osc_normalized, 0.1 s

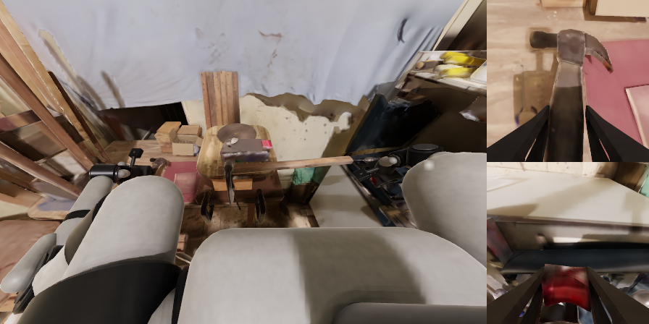R 436 -540 81, 3 -27 -96, 99 11 0, 46. L 517 535 62, 67 -2 -75, -3 -100 0, 41. Base. Camera 62 60 585, 71 0 -71, -1 -100 0

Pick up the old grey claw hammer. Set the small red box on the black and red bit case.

[0.005, 0.011, 0.010, -0.012, 0.008, 0.035, 1.00, 0.000, 0.000, 0.000, 0.000, 0.000, 0.000, 1.00, 0.000, 0.000, 0.000]
